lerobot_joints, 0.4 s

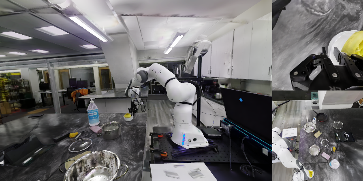R joints -41 53 -20 -85 39 128 -36, 415 -552 45, 17 17 -97, 70 67 24, 24. Camera 225 740 540, 10 -98 -15, -99 -9 -5
{"j1.pos": -40.9, "j2.pos": 53.5, "j3.pos": -20.2, "j4.pos": -85.0, "j5.pos": 39.2, "j6.pos": 128.0, "j7.pos": -35.6, "grip.pos": 28}

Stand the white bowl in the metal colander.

{"j1.pos": -40.9, "j2.pos": 53.5, "j3.pos": -20.2, "j4.pos": -85.0, "j5.pos": 39.3, "j6.pos": 128.0, "j7.pos": -35.7, "grip.pos": 0}
